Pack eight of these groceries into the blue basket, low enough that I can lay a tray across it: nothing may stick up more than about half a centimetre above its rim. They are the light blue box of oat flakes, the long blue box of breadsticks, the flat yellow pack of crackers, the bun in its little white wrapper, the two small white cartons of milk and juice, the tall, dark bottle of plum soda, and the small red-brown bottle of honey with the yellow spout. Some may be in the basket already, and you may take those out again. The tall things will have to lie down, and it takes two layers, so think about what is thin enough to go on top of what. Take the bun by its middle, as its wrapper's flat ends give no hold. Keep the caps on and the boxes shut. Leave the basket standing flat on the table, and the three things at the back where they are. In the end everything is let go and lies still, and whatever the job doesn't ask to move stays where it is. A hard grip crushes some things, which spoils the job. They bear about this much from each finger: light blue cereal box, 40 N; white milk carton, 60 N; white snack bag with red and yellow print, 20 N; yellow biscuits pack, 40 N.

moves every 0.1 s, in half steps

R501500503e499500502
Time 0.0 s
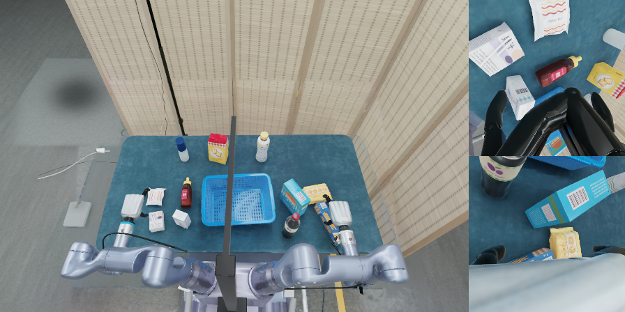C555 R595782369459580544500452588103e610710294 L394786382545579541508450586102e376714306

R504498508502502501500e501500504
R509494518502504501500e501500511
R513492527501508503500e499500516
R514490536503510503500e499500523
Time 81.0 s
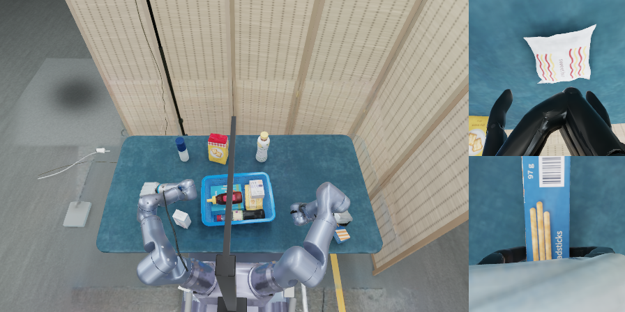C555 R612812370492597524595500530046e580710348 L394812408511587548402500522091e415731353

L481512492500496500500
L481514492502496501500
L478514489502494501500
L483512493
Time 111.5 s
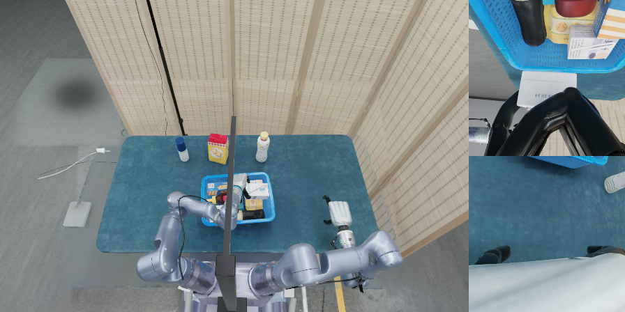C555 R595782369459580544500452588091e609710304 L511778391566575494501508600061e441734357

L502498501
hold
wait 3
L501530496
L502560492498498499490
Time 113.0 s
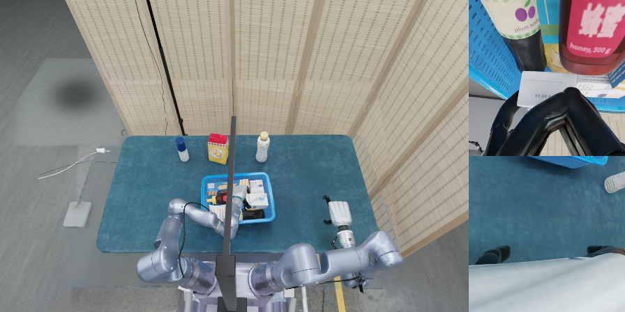C555 R595782369459580544500452588091e609710304 L512801389567574493499510599061e440741353

L498528506
L498524506
L499514504499500502520
L497504501499500502520
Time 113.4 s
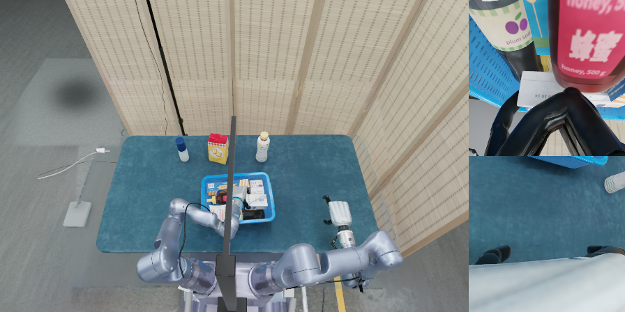C555 R595782369459580544500452588091e609710304 L512805390566574493500510600064e441741353

L500500500500500500514
L500502500500500500505
hold
L496502499
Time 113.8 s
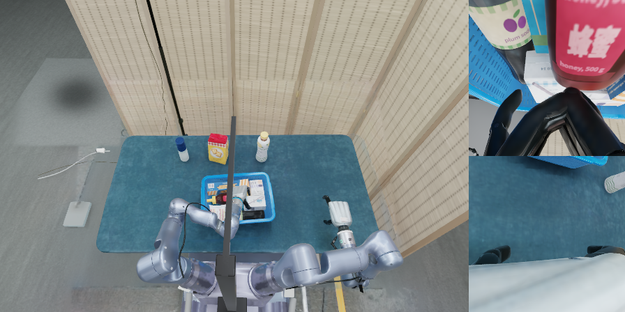C555 R595782369459580544500452588091e609710304 L513805391567574493500510600067e441741354

L496502499
L489482501
L483460501
L479446506e485460521
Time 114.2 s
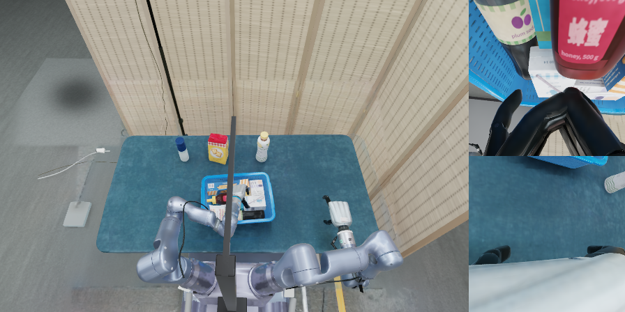C555 R595782369459580544500452588092e609710304 L511802390566575492500510600067e439739355

L480446504e485458521
L488468505
L497490501
hold
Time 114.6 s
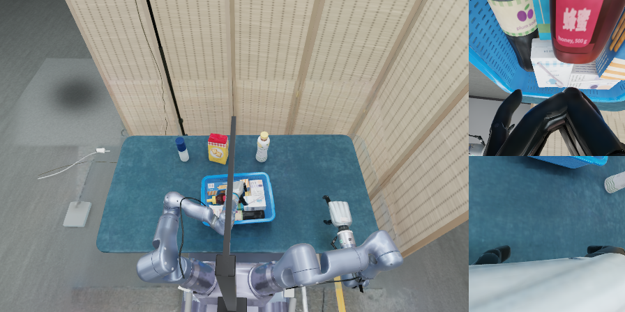C555 R595782369459580544500452588092e609710304 L508795391566574493500510600067e436733357

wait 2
L477482512501500503506
L454466526503502503506
L441462536505502504507
L439468529503502503507
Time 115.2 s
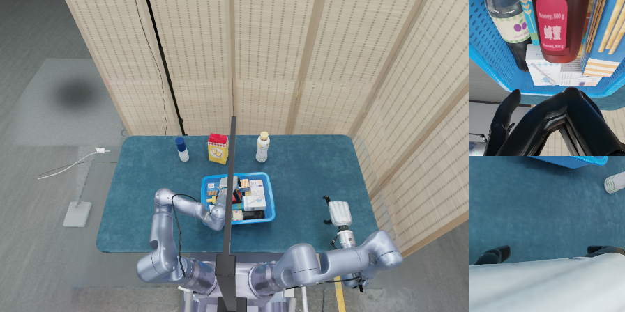C555 R595782369459580544500452588092e609710304 L499789396564577493502508600071e428729358

L440472525503502503505
L435480522505502504508
L431488519505502504508
L428492515505504504506
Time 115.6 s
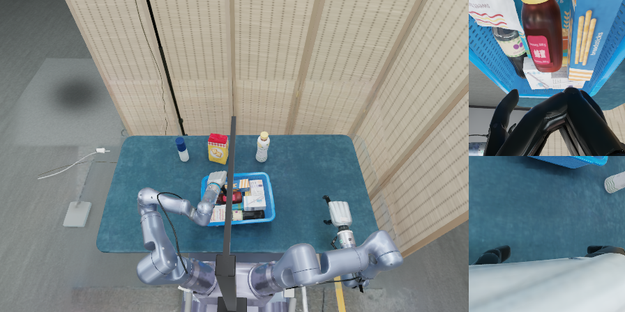C555 R595782369459580544500452588092e609710304 L486786400562578494503505600076e415723356

L428492515505504504506
L428494515506504506506
L429494514506504506505
L429494514505502506506
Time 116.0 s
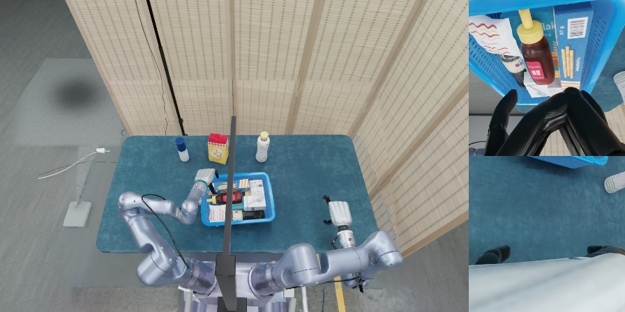C555 R595782369459580544500452588092e609710304 L471784403559581496506501600080e401718349

L426494515505502506506
L429494514505504504505
L429494512505504504506
L429496514505504506506
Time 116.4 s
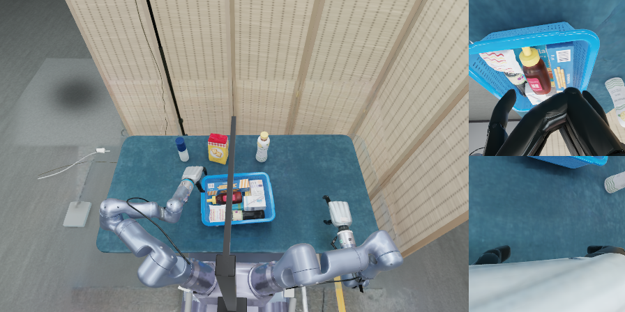C555 R595782369459580544500452588092e609710304 L457783405556583497509497600084e391712340

L428496515506504506505
L426494515506502506506
L431494512505502506506e474466461
L441492513505502504505e481470467
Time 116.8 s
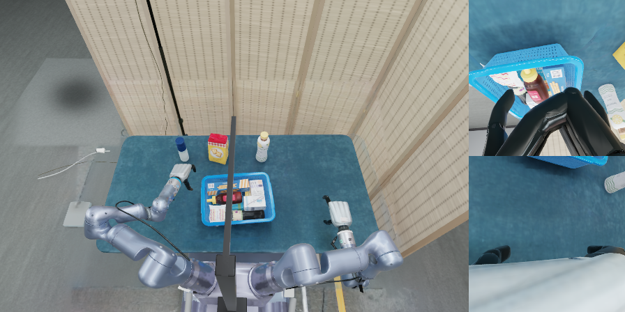C555 R595782369459580544500452588092e609710304 L445782408554584499510494599087e385707332

L453496509503504505500
L463500505501502504505
L470498508501502503505
L475496507
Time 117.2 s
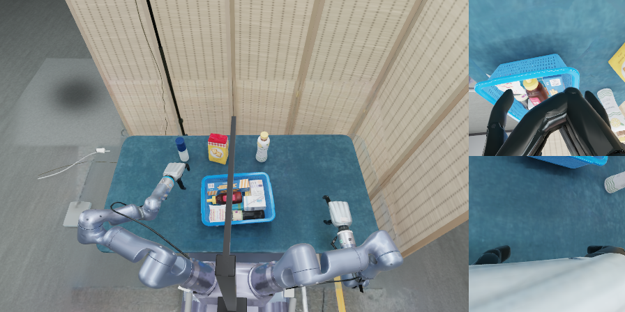C555 R595782369459580544500452588092e609710304 L437781409552586499513493599089e382704327

L479496506504500501500
L482498503
L484500504
L484498504
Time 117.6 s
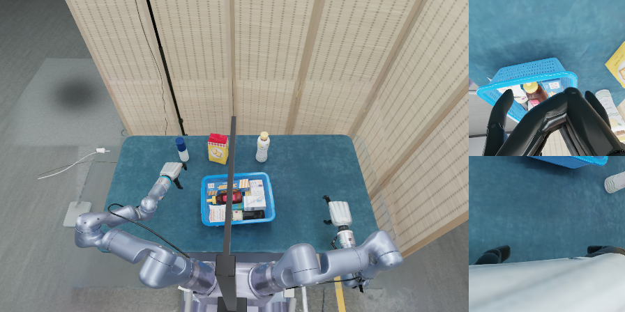C555 R595782369459580544500452588092e609710304 L434781410551586500513492599089e381704325

L484496505501502503500
L489498503
L495500503
hold
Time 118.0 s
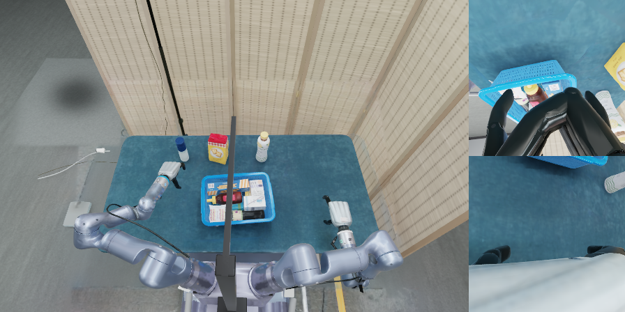C555 R595782369459580544500452588092e609710304 L432781410550586500514492599089e380703324

hold
hold
hold
hold
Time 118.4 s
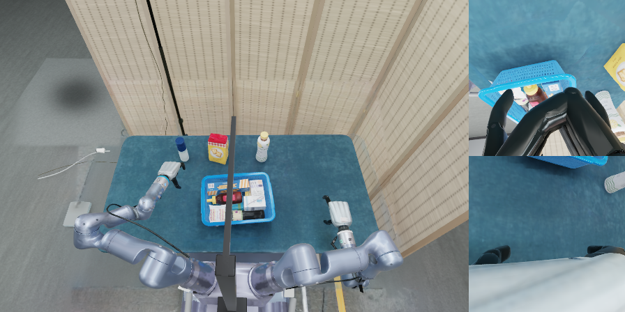C555 R595782369459580544500452588092e609710304 L431781410550586500514492599089e380703324

hold
hold
hold
hold
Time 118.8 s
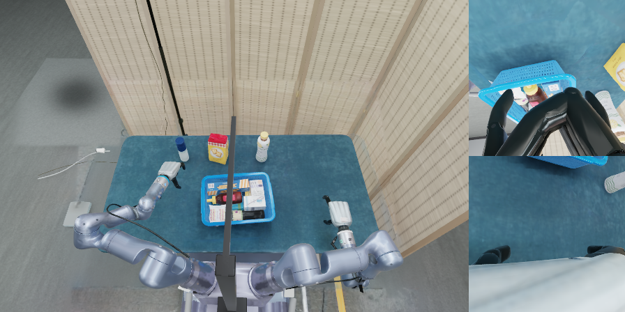C555 R595782369459580544500452588092e609710304 L432781411550586500514492599089e380703324

hold
hold
hold
hold
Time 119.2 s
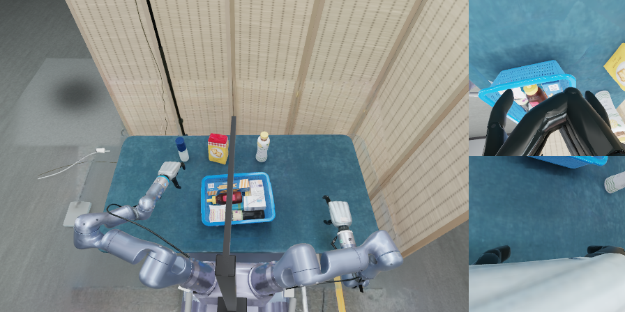C555 R595782369459580544500452588092e609710304 L432781411550586500514492599089e380703324

done
